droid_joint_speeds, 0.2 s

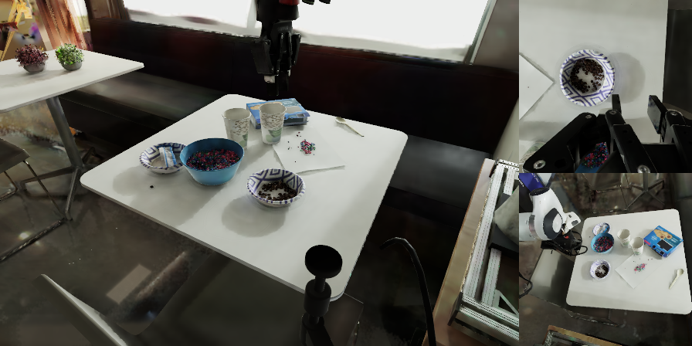R joints 6 -1 6 -130 6 124 5, 476 130 311, -11 7 -99, -6 99 8, 34. Camera 147 624 525, 49 -65 -57, -80 -60 0

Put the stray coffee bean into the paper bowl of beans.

[0.08, 0.66, 0.01, 0.48, -0.19, 0.43, 0.02, 0.73]
